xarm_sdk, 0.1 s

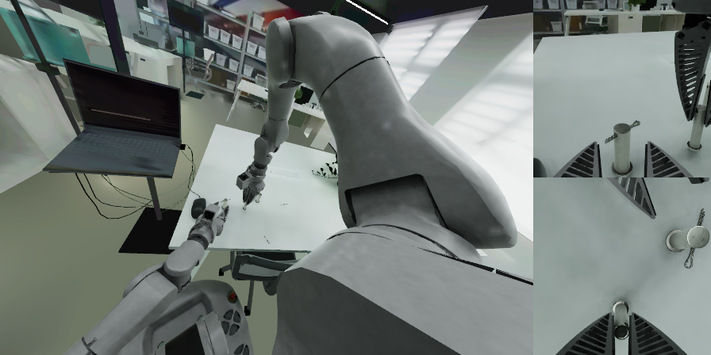R 428 -368 69, -1 1 -100, 98 20 -1, 13. L 440 -240 72, 68 -64 -36, -69 -72 0, 40. Base. Head -38 45. Camera 51 -15 659, 53 -59 -61, -53 -79 31
right.set_servo_cartesian([428.4, -367.7, 68.7, -179.5, -0.7, 101.3])
right.set_gripper_position(95)
left.set_servo_cartesian([439.6, -240.2, 72.0, -179.7, -68.9, -43.8])
left.set_gripper_position(284)
base.move(0.0, 0.0, 0.0)
head.move(-37.9, 45.2)

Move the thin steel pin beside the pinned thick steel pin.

right.set_servo_cartesian([431.6, -360.8, 68.4, -180.0, -0.3, 102.4])
right.set_gripper_position(0)
left.set_servo_cartesian([439.6, -240.4, 72.1, -179.6, -69.0, -44.0])
left.set_gripper_position(296)
base.move(0.0, 0.0, 0.1)
